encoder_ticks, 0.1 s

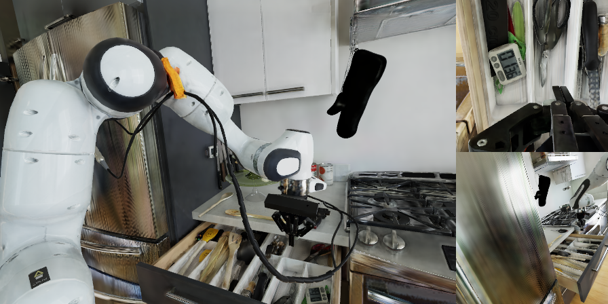R joints -20 13 -10 -119 9 131 -34, 508 -271 48, 2 8 -100, 6 100 8, 0. Camera -137 -413 454, 87 46 -17, 45 -89 -9
1816,2191,1936,694,2154,3540,1663,0

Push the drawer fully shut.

1819,2082,1931,543,2125,3596,1650,0
